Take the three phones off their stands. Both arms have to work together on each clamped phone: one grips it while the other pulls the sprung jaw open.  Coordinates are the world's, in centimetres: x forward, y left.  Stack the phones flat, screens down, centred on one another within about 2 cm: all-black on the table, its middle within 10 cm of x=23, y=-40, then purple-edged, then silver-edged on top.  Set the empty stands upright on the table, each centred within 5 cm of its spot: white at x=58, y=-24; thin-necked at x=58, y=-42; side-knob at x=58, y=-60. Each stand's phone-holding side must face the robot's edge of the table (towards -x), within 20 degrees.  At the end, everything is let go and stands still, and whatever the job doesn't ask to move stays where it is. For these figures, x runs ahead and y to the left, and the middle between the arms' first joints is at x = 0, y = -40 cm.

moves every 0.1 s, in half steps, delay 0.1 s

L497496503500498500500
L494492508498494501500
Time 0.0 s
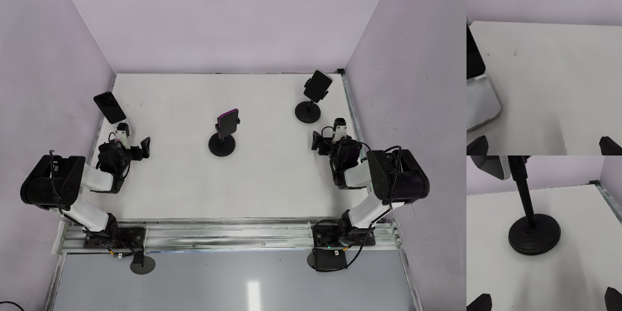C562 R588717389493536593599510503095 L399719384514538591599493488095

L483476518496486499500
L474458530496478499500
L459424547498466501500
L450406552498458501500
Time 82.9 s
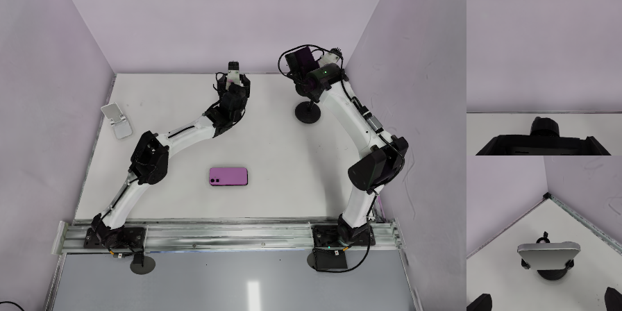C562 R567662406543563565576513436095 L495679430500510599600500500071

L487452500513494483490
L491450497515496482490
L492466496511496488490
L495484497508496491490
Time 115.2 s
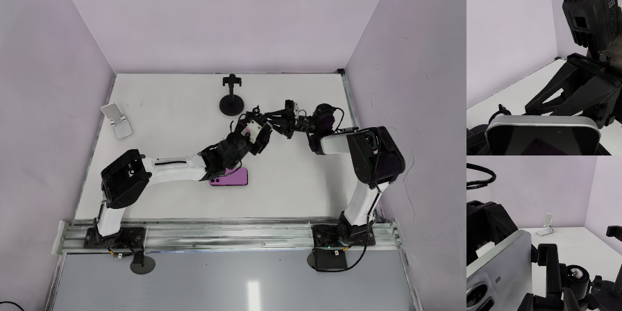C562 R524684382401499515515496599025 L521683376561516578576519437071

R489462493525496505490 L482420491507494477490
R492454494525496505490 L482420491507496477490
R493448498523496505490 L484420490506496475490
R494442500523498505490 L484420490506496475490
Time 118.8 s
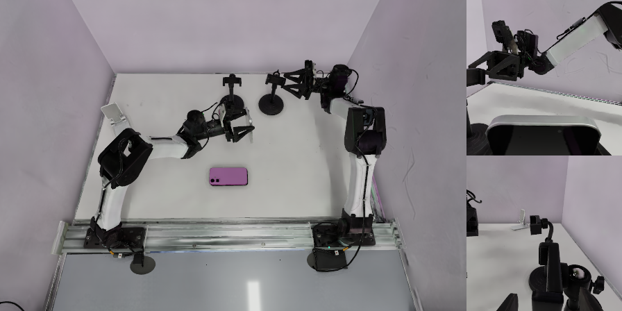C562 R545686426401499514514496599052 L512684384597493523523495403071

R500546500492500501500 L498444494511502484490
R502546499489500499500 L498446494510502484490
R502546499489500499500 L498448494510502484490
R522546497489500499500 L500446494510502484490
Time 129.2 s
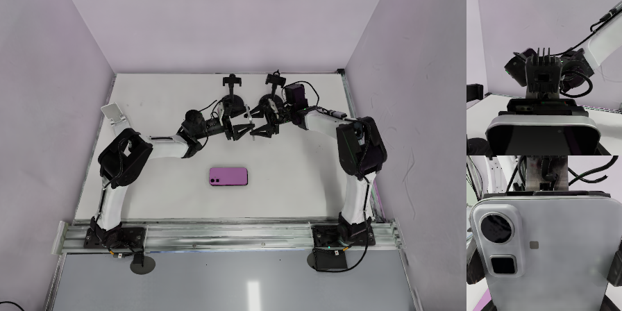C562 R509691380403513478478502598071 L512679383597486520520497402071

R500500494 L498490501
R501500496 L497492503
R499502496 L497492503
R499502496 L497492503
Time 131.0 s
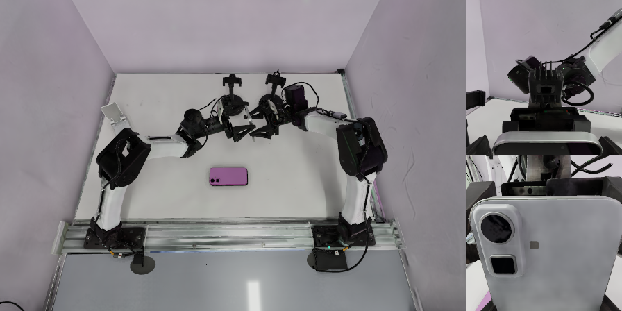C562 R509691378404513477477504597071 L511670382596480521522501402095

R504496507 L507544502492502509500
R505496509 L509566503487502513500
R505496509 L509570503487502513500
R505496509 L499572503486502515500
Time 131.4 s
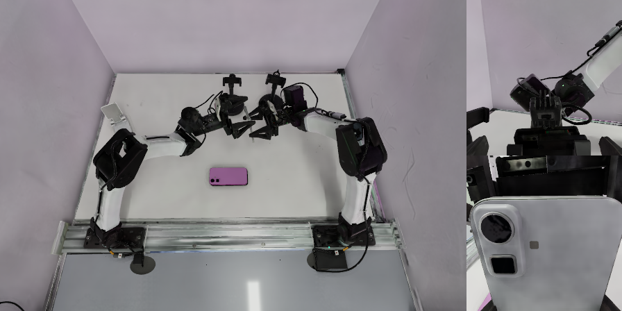C562 R508691378404514477477504597071 L511668382595478521522502403095

R505496509 L488574502486502515500
R505496509 L465582495486504515500
R505496509 L443588487484504516500
R504496507 L425592483484504516500
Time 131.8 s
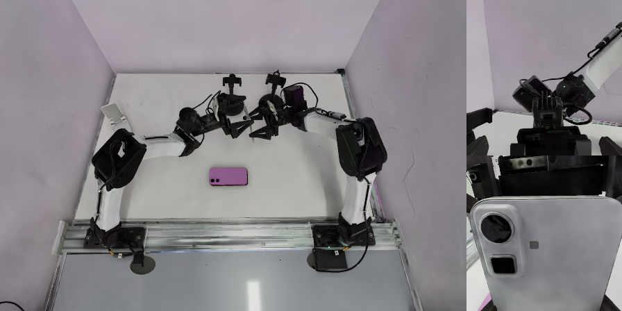C562 R509691378404514477477504597071 L507669382595477523524503403095

R502496506 L417590479484504516500
R501496504 L436582477483506514500
R499496503502500499490 L436584485482498514500
R494498502501502496490 L432588493477490514500
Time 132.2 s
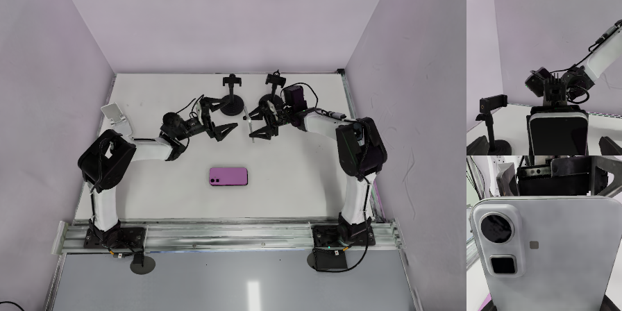C562 R509692378404514477477505597071 L493671381594478527528503404095

R492500501 L428596498474484517500
R485502499504506486490 L422596511473474515500
R475504494508508479490 L419594522473466515500
R472502492510508478490 L431594521473470515500
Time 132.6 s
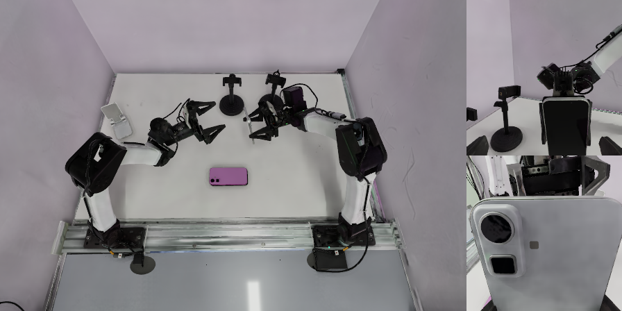C562 R507695376405519477479511597071 L480674382589480540541499409095

R467496490513508470490 L428596524471466516500
R468488492516510465490 L421598524471464516500
R472486499517510469490 L433598520471468516500
R474490492517508463490 L427600520471466516500
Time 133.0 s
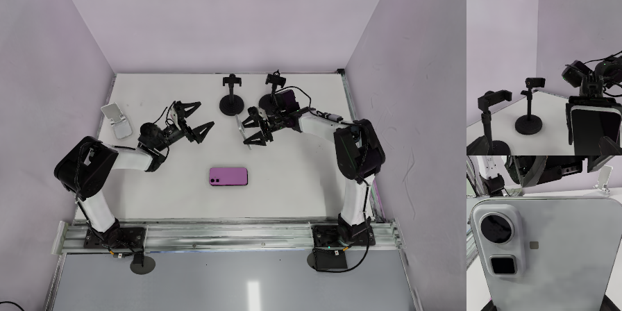C562 R503697373408532479482513597071 L470676385582482554554495416095

R478496490516508459490 L423602521471462516500
R484496495515508463490 L432604516471468516500
R486494490517506461490 L424602519471464516500
R489496487518506458490 L421602517471462516500
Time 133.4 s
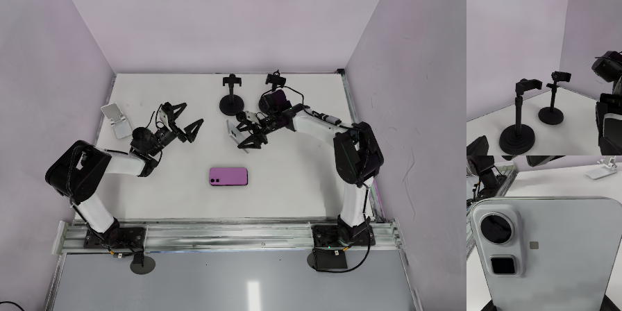C562 R499700369415549480486515598071 L460679388571485569568492427095

R491490492517506463490 L430602510472468518500
R491488490517504463490 L423602510471466516500
R492490488516504459490 L418604512470464516500
R496488495516504465490 L429606508470468516500
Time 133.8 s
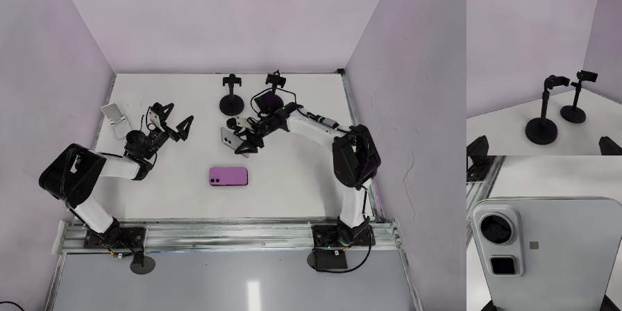C562 R497702365426565482490515598071 L448681391557487581580490441095

R495492491517504461490 L422608507468466517500
R499504485513506458490 L420610505466464518500
R501504491512506460490 L429612502466468518500
R501510489512506458490 L421614503464466518500
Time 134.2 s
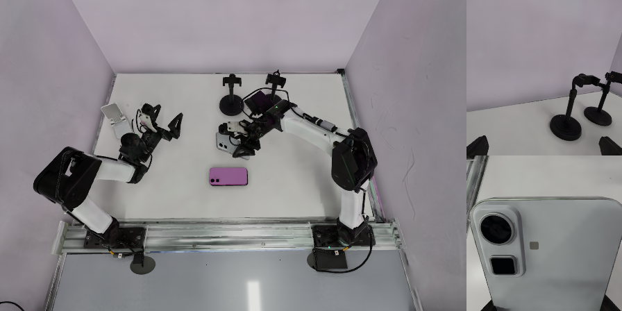C562 R495700360440579486490510599071 L435683393539490591591488460095

R504520488510508455490 L416618500463464516500
R506526494509508457490 L425618497463468516500
R508530487508508453490 L418616495463466516500
R510530484509510451490 L417616496463464516500
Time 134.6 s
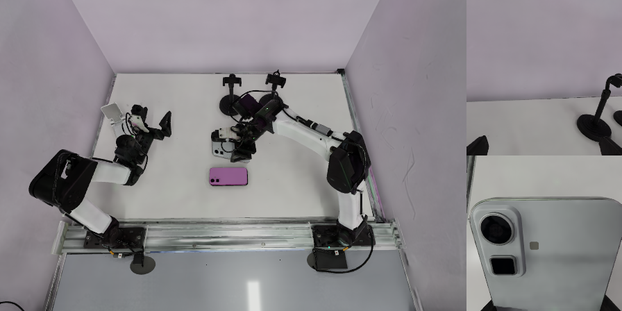C562 R495702357453587488492509599071 L425686394524494597596487475095

R510524491509510457490 L426612493463468514500
R512528486510510455490 L417614491463466514500
R515532482512510452490 L416614488461464515500
R516528491511510456490 L426612486462470512500
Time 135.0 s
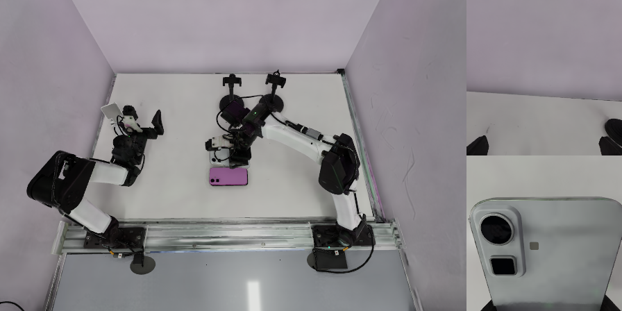C562 R494705351472596491495507600071 L412689395504498600599488496095

R517536486513508456490 L417612485460466513500
R520540485512508454490 L417614483460464513500
R520536491512508460490 L425612483461468511500
R516546497512508467490 L420614482461466511500
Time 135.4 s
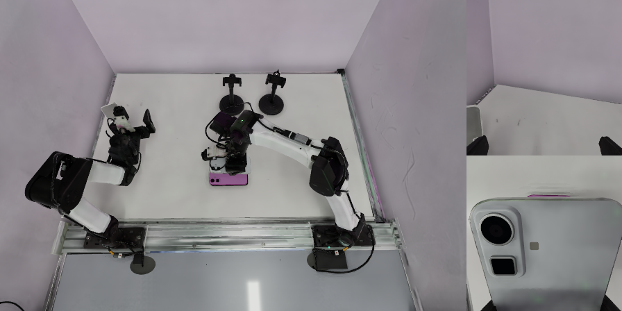C562 R495709347488599494496506600071 L401691395487501599599489513095

R518556503512506473490 L417616483459464509500
R516552510511506477490 L425618483459470509500
R514552512509506482490 L423620489456470508500
R510550511508504485490 L429620496458472507500
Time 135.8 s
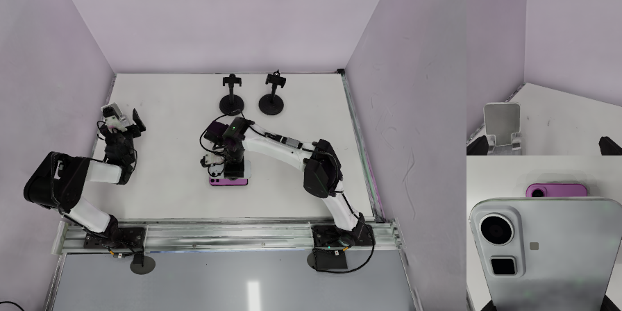C562 R496714345496600496498504600072 L388693394468504595594491532095

R508544512507504489490 L435618500458474507500
R506534513508502491490 L456608502461482504500
R506530513508502491490 L468600506465490503500
R506524513508502491490 L478596511467496502500
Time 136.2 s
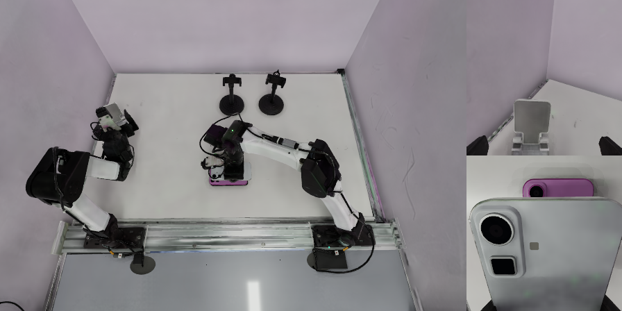C562 R496716345496600496499504600072 L380696395458507590590493543095

R506522513508502491490 L478600516467498502500
R508522510506502492490 L483600514467498502500
R508522510506502492490 L489598510467502502500
R508522510506502492490 L494596506467502502500
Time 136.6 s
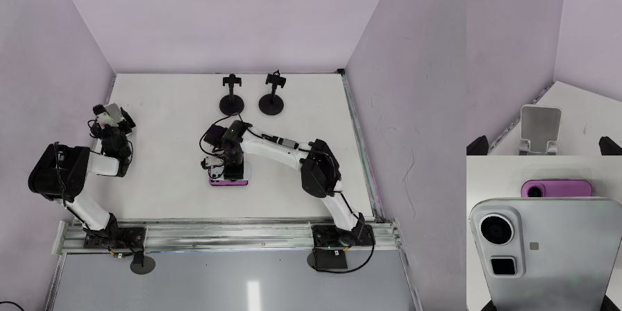C562 R496717346496600496499504600072 L377697398455507589589493546095

R509522510506502492490 L494596508467504502500
R509522510506502492490 L497598509466506500500
R509520510506502492490 L497598511466506500500
R505516509506502492490 L502598508466506500500
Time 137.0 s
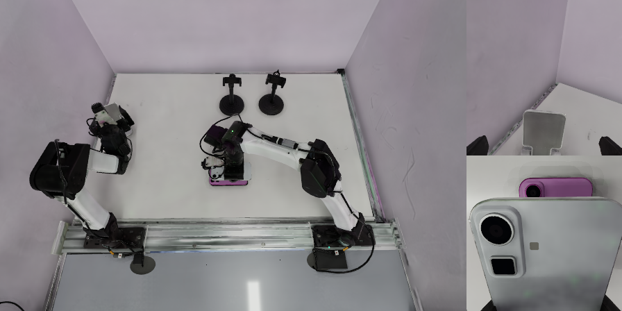C562 R496717346497600497499503600072 L374697400452507588587493548095

R505514509504502492490 L508598504466508500500
R504514507504500492490 L510600499466508500500
R504512507504500494490 L510600497466508500500
R504508507504500494490 L510598497466508500500
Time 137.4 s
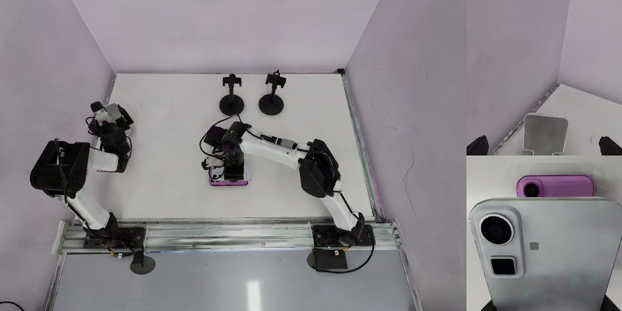C562 R497718346498600497499503600072 L374697400452507587587493548095

R504508507504500494490 L510598497466508500500
R504508507504500494490 L510598497466508500500
R504508507504500494490 L510598497466508500500
R504508507504500494490 L510596497468508500500
R504508507504500494490 L510590497471508501500
R502508508 L506568494477506501500
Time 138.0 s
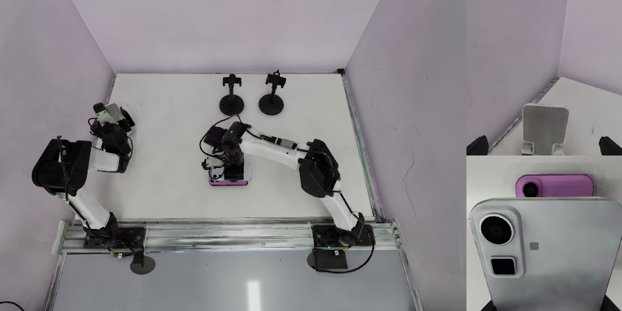C562 R497719346498600497499503600072 L375703400454513588588497547095

R502506506 L504548492484504501500
L502542493485504501500
R499494503 L502542493485502501500
R499492503 L501542491485502501500
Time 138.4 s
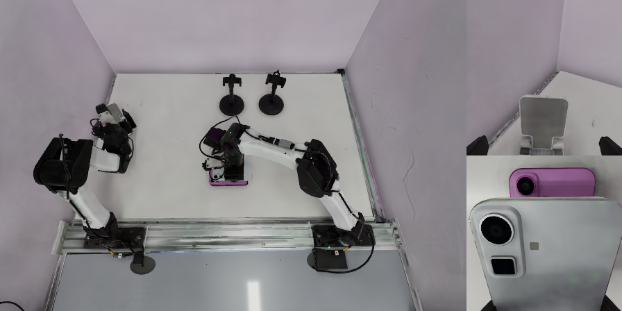C562 R497720347501600498499502600072 L375704401455514588589497546095

R498492501 L501542491485502501500
R498494501 L502542493485502501500
R498492501 L502542493485502501500
R498494501 L501540491485502501500
R499492503 L502540493487502500500
R499492503 L502540493487502500500
R499494503 L502538493487502500500
R499492503 L502538493487502500500
R499492503 L502538493487502500500
R499492503 L502540493487502500500
R492498502 L497544499487502500500
R485502505501502502490 L494548506487502500500
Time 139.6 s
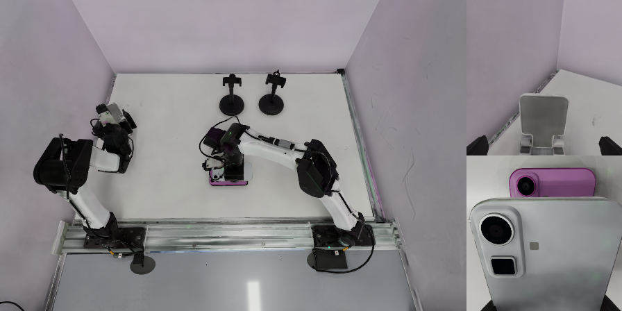C562 R497720347501600498499502600072 L375705401455515588589497546095

R477514506501504502490 L485558524488504502500
R468522506 L478558543490504501500
R473526507 L476552554494504502500
R477524507504502505490 L478542554496506501500
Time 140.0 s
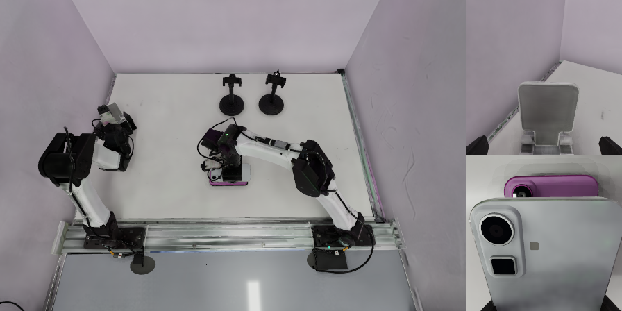C562 R495725347502600497500503600072 L371714406455521587589499546095

R482516508504502507490 L485528545499506503500
R486512509504502507490 L489518537499506503500
R493514504 L493514530
R498514501 L495514525
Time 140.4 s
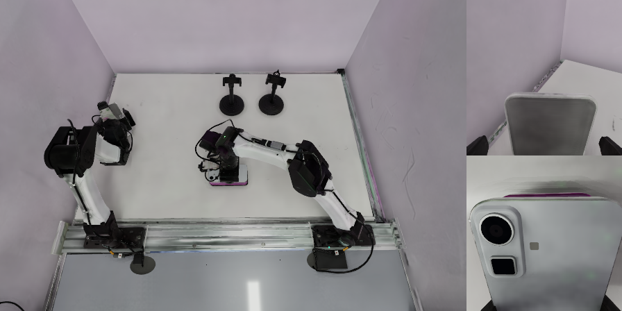C562 R493726348499600499501501600072 L369715412456520587589499546095

R500512500 L495518516
R500508500 L497522509494502502500
R502508499500502500515 L499522504494502502460
R502510499499502498515 L501522502494502502460
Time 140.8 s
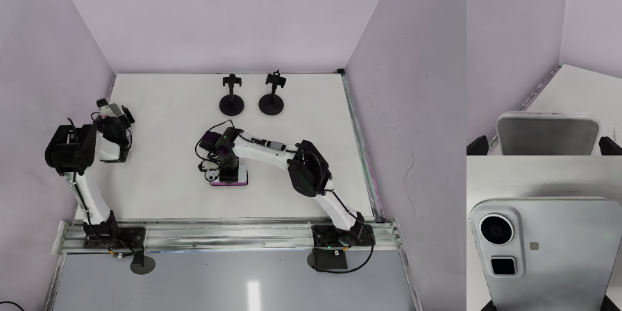C562 R492727348499600499501501600078 L368714414456518588589498545073

R502510499499502498515 L501522502492502502460
R504510499 L500522500492502502460
R504508499 L500522500492502502460
R504508499 L500522500494502502460
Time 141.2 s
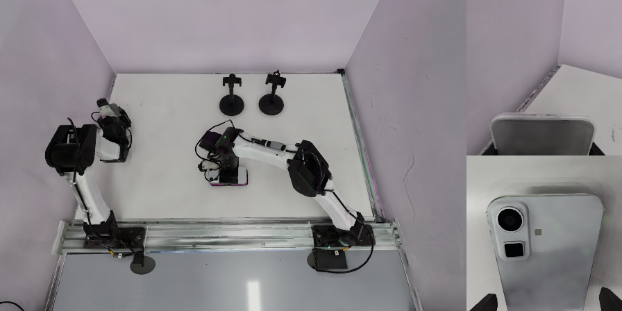C562 R492727348499600499501501600086 L368714414457518588590498544063

R504508499 L500522500494502502490
R504498499 L500522500494502502490
R504488499 L500522500494502502490
R504464499 L500522500494500502490
R502438499 L499522498494500502490
R504412501501502504500 L498502501499500503490
R511400501500504506500 L498484501503500501490
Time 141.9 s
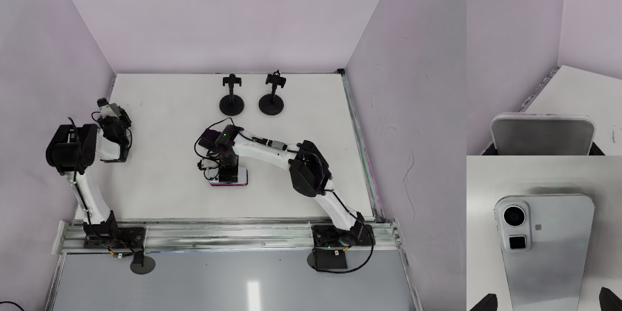C562 R491720349497600500501500600086 L368714414457518588590499544063

R531404505501508516500 L499476503
R540388512504514530500 L498468501
R546384519509518546500 L503458503
R545392527510520556500 L508450506
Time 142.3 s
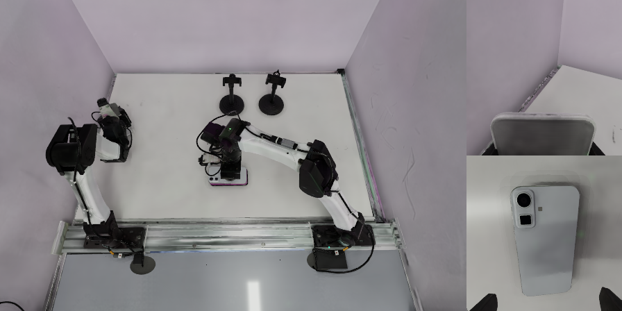C562 R497709348492600501505499600086 L368714414457518588590499544063

R535414531512520561500 L523440513503504501490
R526434527512518561500 L538432521503506501490
R521442527514518563500 L561424533506510500490
R519440525514518563500 L583418542511514501490
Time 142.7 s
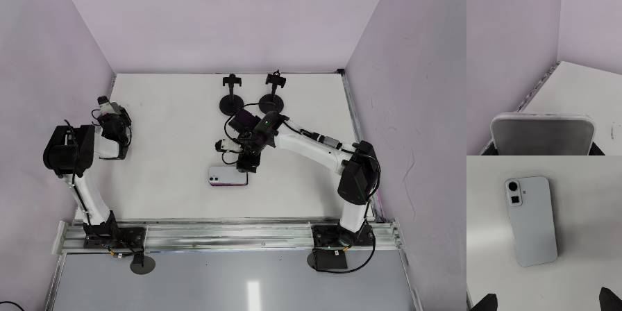C562 R508700351467594509518497598086 L373712417460523589591501541063

R504444524513512553500 L566424533513510500490
R502442525514510550500 L565434531513508500490
R503446522514510548500 L562440530513506500490
R511460515510508543500 L563440532513506500490
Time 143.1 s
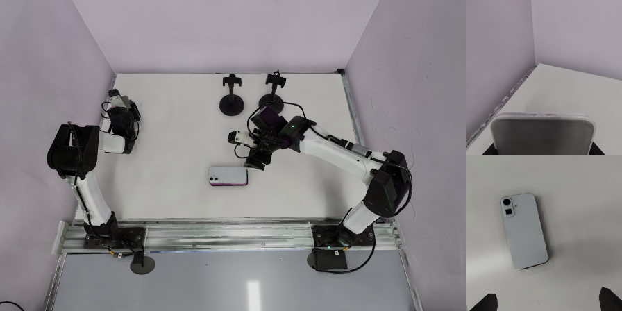C562 R511695353451586516525496597086 L383709422466523591594502534063

R520452517513510546500 L580442537514510498490
R519442519516510549500 L581456536512510498490
R518450515516510548500 L571470531510506497490
R520446515516510548500 L575480530506506498490
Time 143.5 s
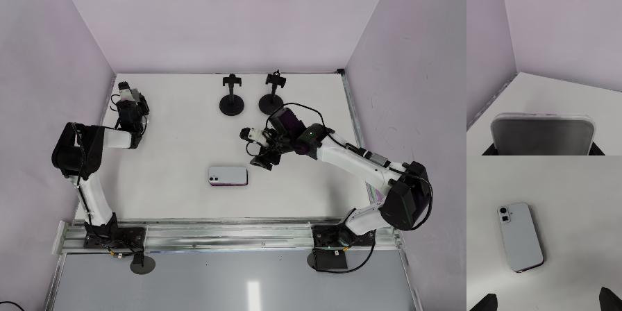C562 R517691354439576524533497595086 L395705428473520594596501527063

R520444515516510549500 L579484529506508498490
R519448513515508546500 L572480527506506498490
R523446513517508547500 L578474531508508498490
R523442513520508548500 L581474530508508498490
